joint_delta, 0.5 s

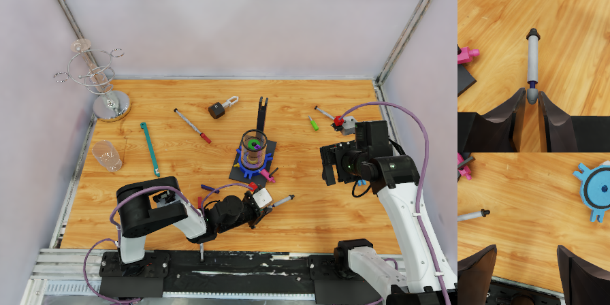R joints 7 55 60 -59 -5 -8, 219 -268 203, 55 16 -82, 27 -96 0, 66. L joints -70 108 30 63 -7 -1, 171 -94 47, 45 -85 -28, -88 -47 0, 11. Camera -163 7 962, 50 3 -86, 2 -100 -2

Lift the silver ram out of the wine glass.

R500500500500500500499 L498512501501498500489
